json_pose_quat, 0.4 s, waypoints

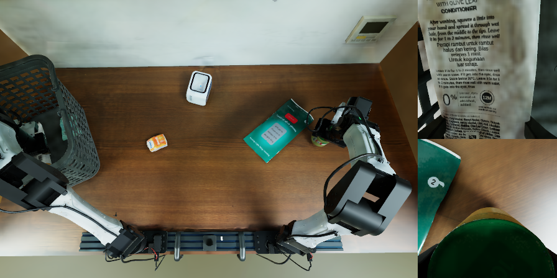R 372 -436 84, 33 -15 -93, -44 -90 -1, 66. L 303 635 81, -4 19 -98, 42 -89 -19, 50. Camera 49 -7 860, 37 1 -93, 0 -100 -2
{"right": {"position": [0.372, -0.436, 0.084], "rotation": [0.037, 0.958, -0.221, 0.179], "gripper": 0.066}, "left": {"position": [0.303, 0.635, 0.081], "rotation": [0.099, -0.972, -0.215, -0.002], "gripper": 0.050}}

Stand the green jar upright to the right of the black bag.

{"right": {"position": [0.363, -0.442, 0.075], "rotation": [0.041, 0.957, -0.232, 0.168], "gripper": 0.025}, "left": {"position": [0.304, 0.631, 0.055], "rotation": [0.089, -0.973, -0.212, -0.001], "gripper": 0.008}}
